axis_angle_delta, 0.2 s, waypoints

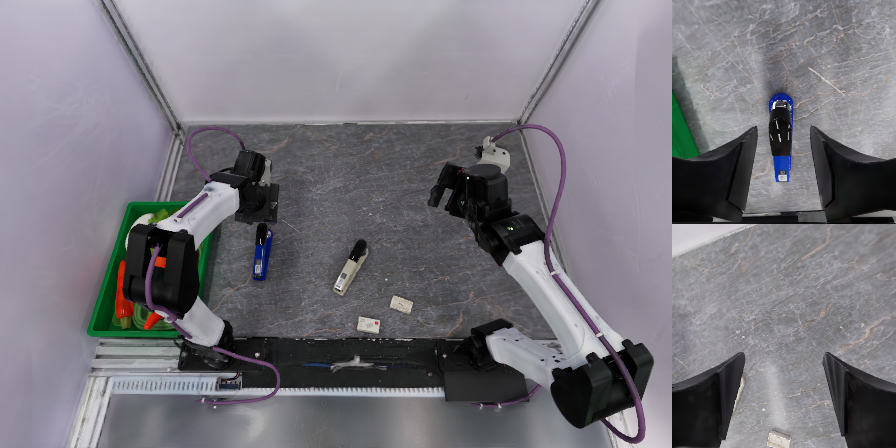R 315 -232 234, 86 -2 -51, -15 -96 -22, 81. L 337 232 86, 40 -3 -91, -6 -100 1, 53. Camera -161 14 954, 48 2 -87, 1 -100 -2

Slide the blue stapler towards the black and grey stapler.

right position: 0.0 0.0 0.0
left position: -0.7 0.3 -2.4; rotation: 0.29 0.92 0.25 1.5; gripper: 4.8
